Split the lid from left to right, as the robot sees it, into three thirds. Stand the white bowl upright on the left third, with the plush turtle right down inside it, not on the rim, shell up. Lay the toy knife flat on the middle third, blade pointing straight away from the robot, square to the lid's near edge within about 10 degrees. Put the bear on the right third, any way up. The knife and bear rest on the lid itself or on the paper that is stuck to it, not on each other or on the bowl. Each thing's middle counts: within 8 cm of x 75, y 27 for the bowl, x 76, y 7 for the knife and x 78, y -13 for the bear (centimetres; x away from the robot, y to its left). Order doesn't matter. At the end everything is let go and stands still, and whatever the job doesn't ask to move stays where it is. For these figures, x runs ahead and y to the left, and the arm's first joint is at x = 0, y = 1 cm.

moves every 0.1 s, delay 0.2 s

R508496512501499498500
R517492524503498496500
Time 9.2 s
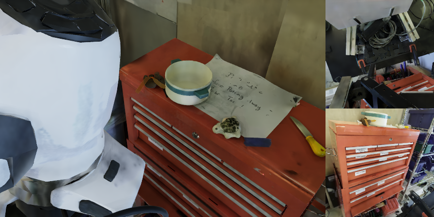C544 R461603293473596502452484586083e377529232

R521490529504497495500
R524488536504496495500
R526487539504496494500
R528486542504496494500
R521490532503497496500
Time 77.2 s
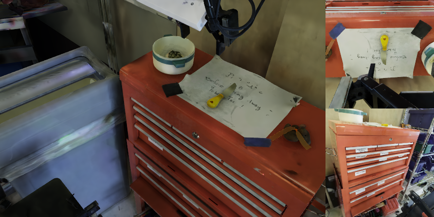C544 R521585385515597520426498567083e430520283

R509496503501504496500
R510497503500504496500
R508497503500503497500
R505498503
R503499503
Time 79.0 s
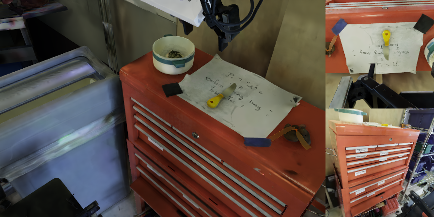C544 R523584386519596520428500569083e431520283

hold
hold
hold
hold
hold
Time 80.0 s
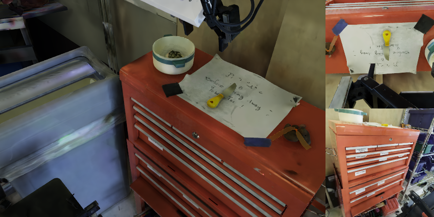C544 R524584385519596520428500570083e431520283

done
